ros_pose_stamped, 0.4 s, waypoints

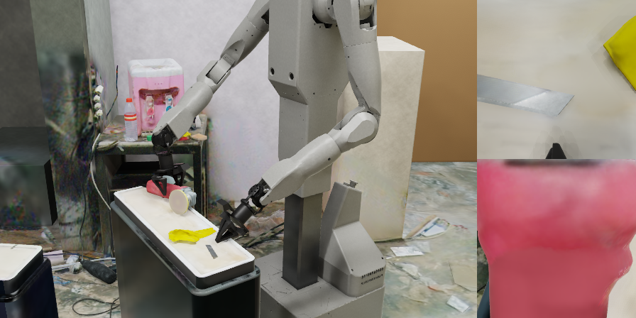R 516 -206 725, -5 26 -96, 93 36 5, 89. L 537 198 694, 82 1 -58, 1 -100 0, 0. Base. Camera 1323 1561 1559, -50 -79 -34, -84 54 0
right_pose: {position: {x: 0.5157, y: -0.2064, z: 0.7253}, orientation: {x: -0.560, y: -0.818, z: -0.095, w: 0.095}}
right_gripper: {position: 0.0893}
left_pose: {position: {x: 0.5367, y: 0.1983, z: 0.6939}, orientation: {x: -0.889, y: -0.006, z: -0.459, w: 0.004}}
left_gripper: {position: 0.0000}
base: {forward: 0.0000, left: 0.0000, turn_left: 0.000}

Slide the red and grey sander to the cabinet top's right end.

right_pose: {position: {x: 0.5143, y: -0.2049, z: 0.7169}, orientation: {x: -0.559, y: -0.818, z: -0.094, w: 0.096}}
left_pose: {position: {x: 0.5261, y: 0.1953, z: 0.6816}, orientation: {x: -0.894, y: -0.003, z: -0.447, w: 0.001}}
base: {forward: -0.0001, left: 0.0001, turn_left: 0.000}
